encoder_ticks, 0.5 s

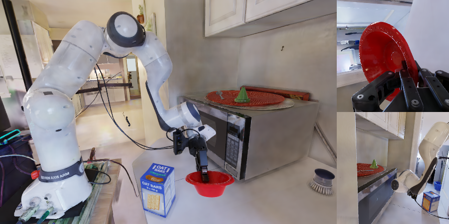R joints 35 37 -19 -120 -51 110 63, 480 -74 110, -11 -91 -41, 5 40 -91, 15. Camera 301 -510 491, 13 95 -27, 99 -15 -4
2449,2465,1828,681,1473,3294,2767,15

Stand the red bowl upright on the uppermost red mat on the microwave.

2486,2407,1829,638,1449,3286,2759,15
